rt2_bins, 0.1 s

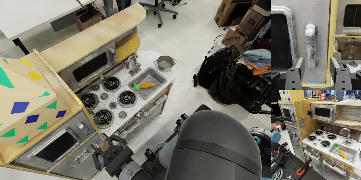R 483 288 392, 96 11 -24, 12 -99 0, 37. Camera 270 288 1006, 41 -35 -84, -64 -77 0

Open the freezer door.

0 129 126 128 128 129 128 145
